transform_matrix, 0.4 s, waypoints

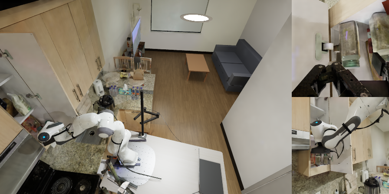R 648 73 765, 63 -49 -60, 64 77 4, 55. Camera -386 570 1858, 17 -70 -69, -97 -23 0
matrix: -0.438 0.641 0.630 0.648 0.414 0.766 -0.492 0.073 -0.798 0.045 -0.601 0.765; gripper: 0.055

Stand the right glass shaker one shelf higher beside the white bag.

matrix: -0.445 0.635 0.632 0.662 0.365 0.773 -0.519 0.069 -0.818 0.000 -0.576 0.773
